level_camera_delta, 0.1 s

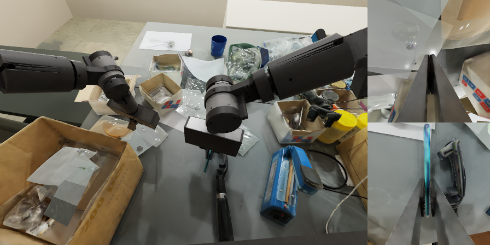R 88 548 262, 5 100 -1, 94 -5 -34, 6. L -168 563 416, -3 93 37, -92 -18 35, 0. Base. Head -3 54. Camera 585, 0 81 59, 100 0 0

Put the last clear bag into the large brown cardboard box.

R515458507501501497494 L518497508502500500500 B500500500 E501500
